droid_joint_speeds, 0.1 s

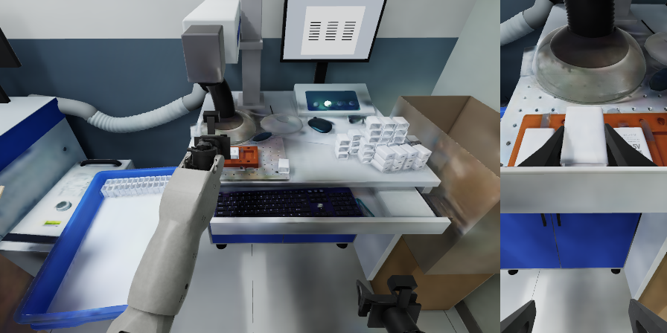R joints 31 -3 -3 127 -5 -26 1, 443 -248 181, 93 0 -36, -1 -100 -2, 75. L joints 29 9 -14 -89 23 47 -19, 813 167 360, 93 -1 -38, -2 -100 0, 33. Torso joints -520. Base. Camera 155 61 800, 77 0 -64, 0 -100 0

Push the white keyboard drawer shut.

[-0.23, 0.00, 0.10, -0.05, 0.05, -0.07, -0.06, 0.64, -0.08, 0.36, -0.03, -0.20, 0.00, 0.11, 0.25, 0.75, 0.000, 0.000, 0.000, 0.00]
